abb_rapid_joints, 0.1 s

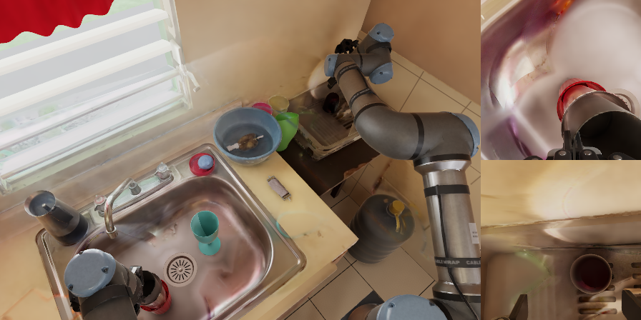R joints -125 -160 -34 -62 102 -29, 736 -907 148, 33 3 -94, -6 -100 -6, 88. L joints -95 -92 -130 -46 89 -61, 401 132 216, 4 -3 -100, 82 -57 5, 5. Camera 128 18 1050, 47 -33 -82, -57 -82 0
T_ROB_R: MoveAbsJ [-124.6,-159.6,-33.5,-62.0,102.4,-29.2], vmax, fine, tool0;
T_ROB_R: g_MoveTo 87.6;
T_ROB_L: MoveAbsJ [-95.3,-91.6,-130.2,-45.9,88.5,-60.6], vmax, fine, tool0;
T_ROB_L: g_MoveTo 4.7;

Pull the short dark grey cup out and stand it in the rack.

T_ROB_R: MoveAbsJ [-120.7,-149.9,-40.7,-76.6,100.1,-18.4], vmax, fine, tool0;
T_ROB_L: MoveAbsJ [-95.5,-83.4,-123.9,-59.1,87.5,-60.7], vmax, fine, tool0;
T_ROB_L: g_MoveTo 0.0;
